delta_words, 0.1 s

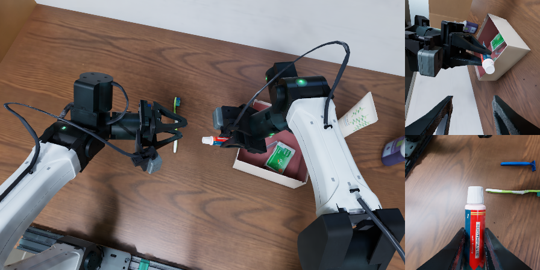R 52 591 197, -69 72 -9, -7 6 100, 22. L -52 534 207, 94 33 9, -29 91 -28, 45. Camera 760, 0 94 34, 100 0 0

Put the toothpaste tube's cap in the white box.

R left 1 up 9 away 6 tipaway 2 tipleft 1 close 7 L right 1 down 15 near 6 tipnear 2 tipleft 1 open 1
